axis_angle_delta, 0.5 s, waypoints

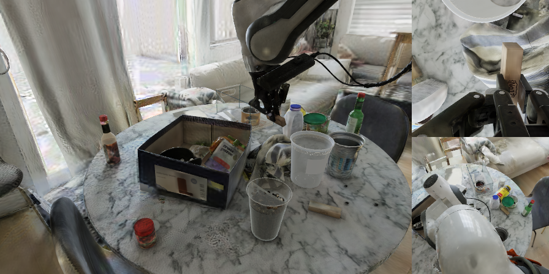R 568 -81 180, -9 -33 -94, 21 92 -34, 14. Camera 120 519 491, 71 -53 -46, -62 -79 -3

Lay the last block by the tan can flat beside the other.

position: -15.8 7.1 -0.9; rotation: -0.61 0.01 0.79 26.3; gripper: 0.0
